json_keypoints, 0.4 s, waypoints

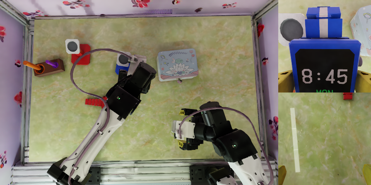R 229 -141 162, 4 48 -87, 100 -10 -1, 93. L 440 31 175, 51 -8 -86, -19 -98 -2, 66. Camera 307 20 862, 9 0 -100, -2 -100 0
{"right": {"points": [224.4, -199.1, 266.6, 172.9, -135.6, 162.3, 285.0, -146.4, 161.2]}, "left": {"points": [378.8, 39.8, 277.9, 432.2, -11.7, 174.2, 448.1, 72.8, 176.1]}}

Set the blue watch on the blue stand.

{"right": {"points": [224.7, -199.0, 266.3, 172.9, -135.6, 162.0, 285.1, -146.4, 160.6]}, "left": {"points": [422.1, 70.9, 277.8, 480.2, 22.6, 177.9, 494.4, 92.8, 178.0]}}
